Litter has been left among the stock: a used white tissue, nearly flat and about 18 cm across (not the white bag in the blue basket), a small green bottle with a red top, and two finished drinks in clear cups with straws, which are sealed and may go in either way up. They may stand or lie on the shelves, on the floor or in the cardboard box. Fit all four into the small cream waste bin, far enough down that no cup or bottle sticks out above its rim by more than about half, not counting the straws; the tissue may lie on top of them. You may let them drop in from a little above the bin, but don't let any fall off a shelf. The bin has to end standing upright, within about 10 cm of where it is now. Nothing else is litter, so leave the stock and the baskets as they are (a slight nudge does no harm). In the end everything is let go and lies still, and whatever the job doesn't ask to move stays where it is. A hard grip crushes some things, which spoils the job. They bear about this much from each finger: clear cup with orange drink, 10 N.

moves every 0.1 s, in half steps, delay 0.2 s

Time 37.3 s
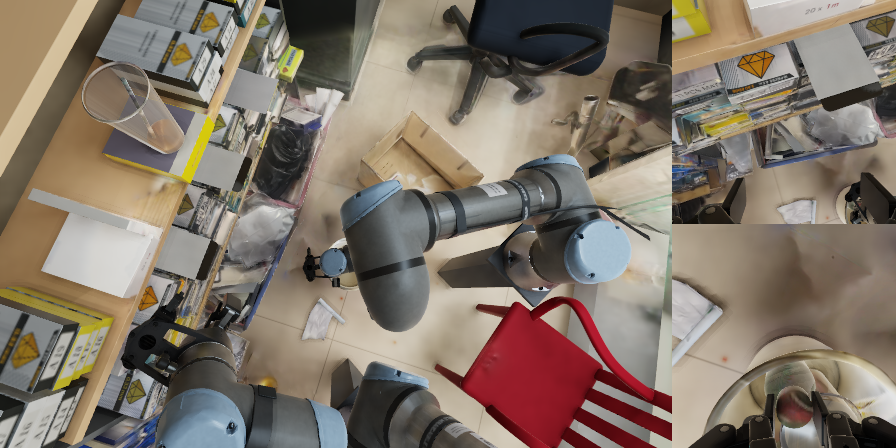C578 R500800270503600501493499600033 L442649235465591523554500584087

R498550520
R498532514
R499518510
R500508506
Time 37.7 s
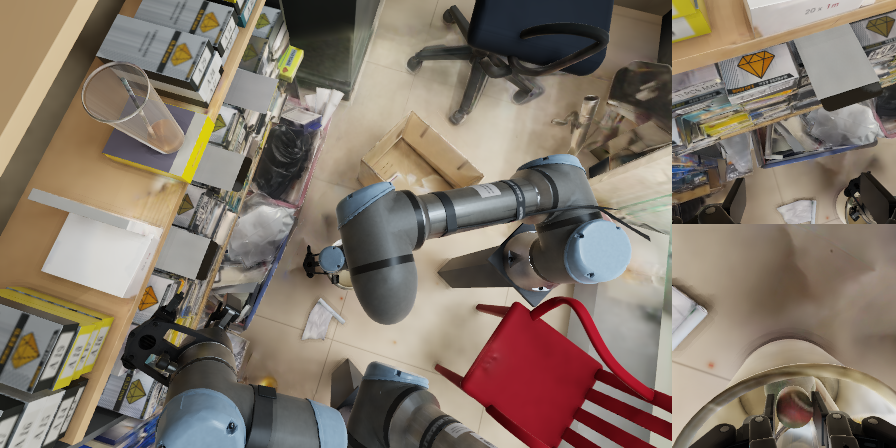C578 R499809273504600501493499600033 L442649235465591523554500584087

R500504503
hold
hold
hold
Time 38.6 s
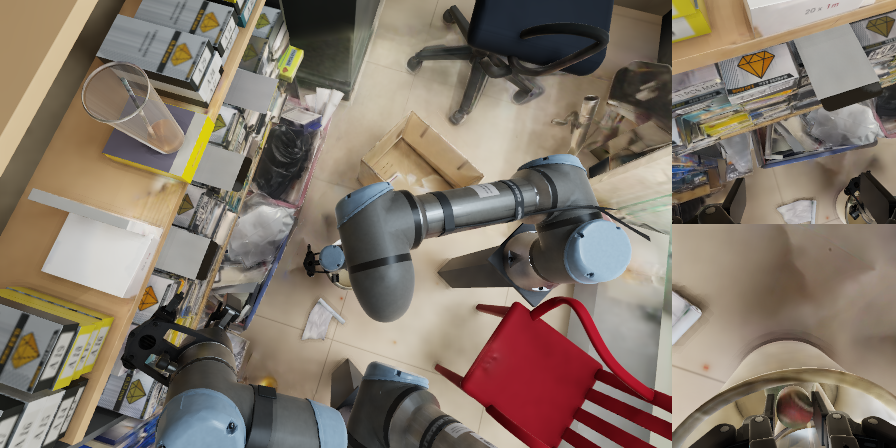C578 R499811274504600501493499600033 L442649235465591523554500584087

R497498497499500501509
R496498499
hold
hold
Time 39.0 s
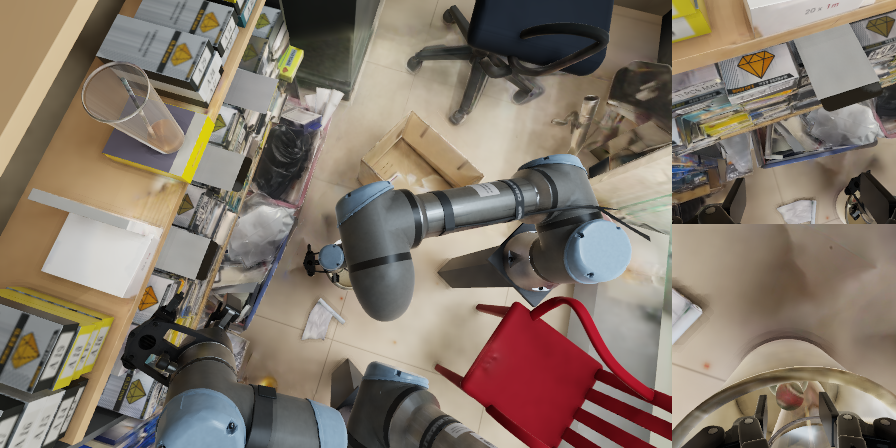C578 R499810273504600500493500600045 L442649235465591523554500584087

hold
hold
hold
hold
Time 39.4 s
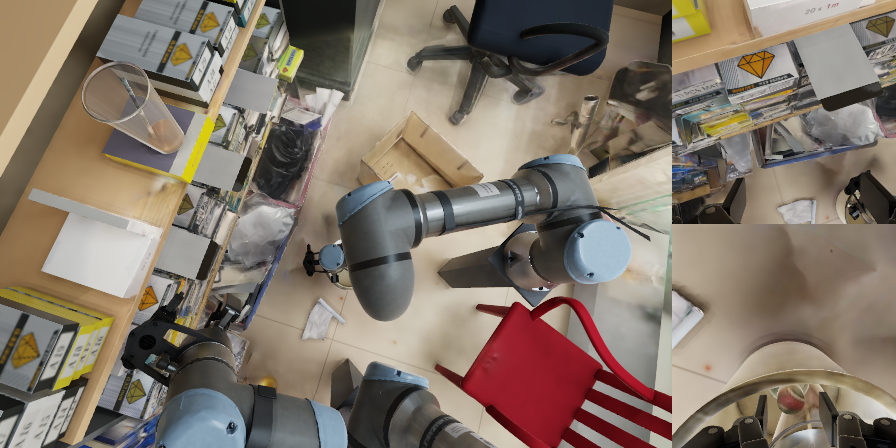C578 R499810273503600500493500600045 L442649235465591523554500584087

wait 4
R503484500
R503466500
R503424500 L499500518499498504500
R501388501 L498502534500498508500
R521364533500510500500 L497504571501496517500
R542352566500518500500 L494506601500494524500
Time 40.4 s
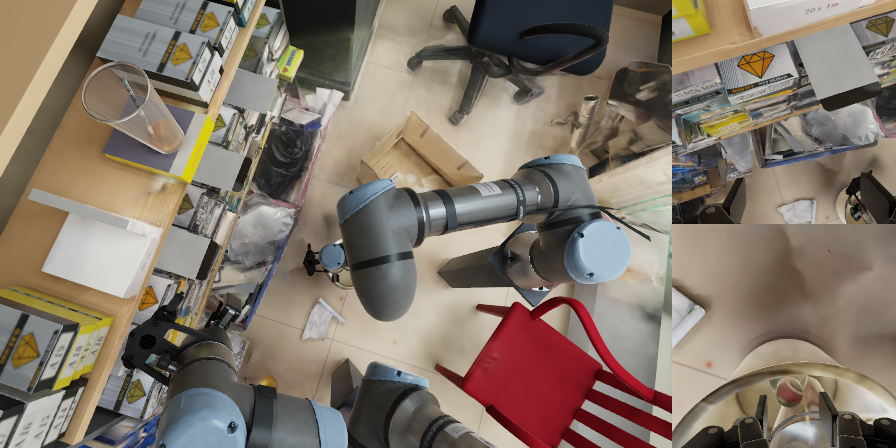C578 R499806274504600500493500600045 L442649235464591523554500584087

R569368611500532500500 L497508642501490537500
R592388645500542500500 L498510673503488547500
R605408669500548500500 L501498700508484556500
R614422680500552500500 L507488716514482562500
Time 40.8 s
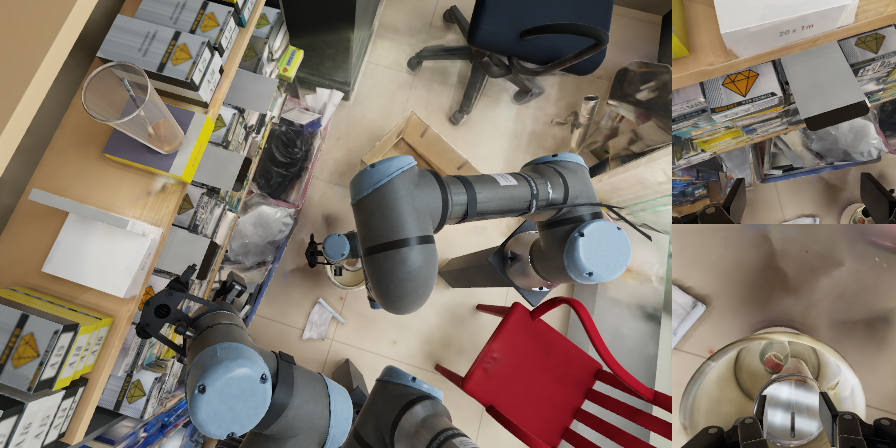C578 R504790280504600500499500600045 L442650246455587521552506585087

R619428687500552500500 L508460718521482560500
R622432689500554500500 L511434715525482558500
R623432691500554500500 L508406703530482550500
R623434691500554500500 L503384694531484543500
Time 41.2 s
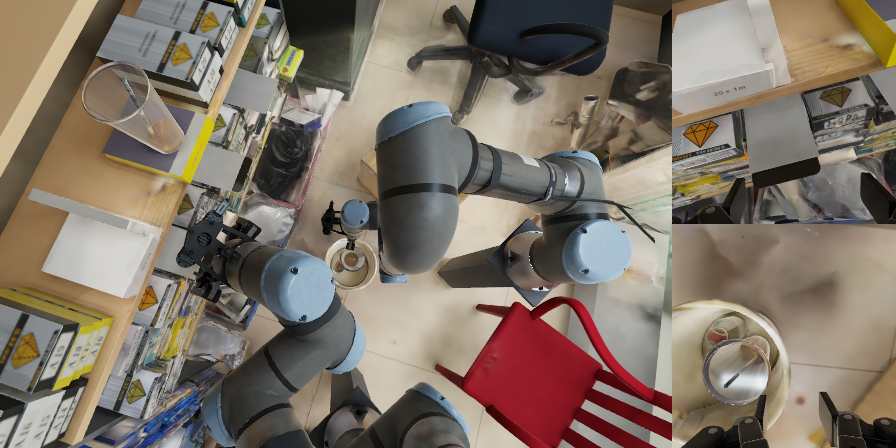C578 R519779305504600499522500597045 L441648273432570521542514590087

R623434691500554500500 L496366681531486534500
R625434692500554500500 L489354670531488529500
R625434692500554500500 L487360652526492522500
R625436692500554500500 L485368636525492517500
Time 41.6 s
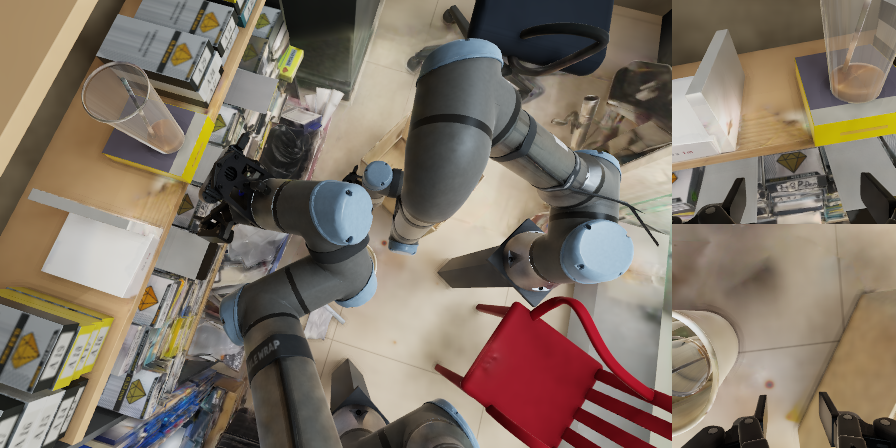C578 R533771328504600498544500590045 L441633296420555524534509594087

R616440678500550500500 L489392609520494513500
R607444664500546500500 L491412587516496509500
R586454634500538500500 L494442557510498507500
R568462609500532500500 L497466535506498503500
